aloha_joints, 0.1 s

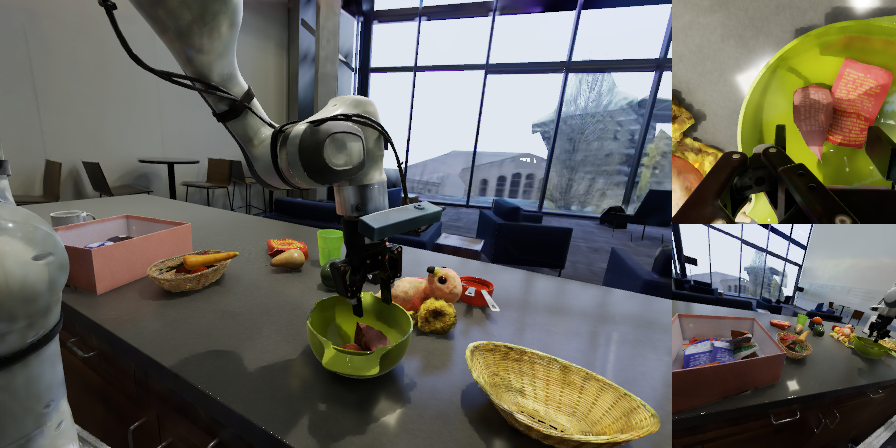R joints -10 -8 -26 -144 -16 143 -82, 382 -297 111, 3 -16 -99, -84 53 -12, 62. Camera -127 -444 382, 89 39 -23, 41 -91 4
[-0.171, -0.135, -0.456, -2.510, -0.275, 2.487, -1.428, 0.71]

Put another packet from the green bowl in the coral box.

[-0.175, -0.144, -0.448, -2.521, -0.262, 2.492, -1.435, 0.70]
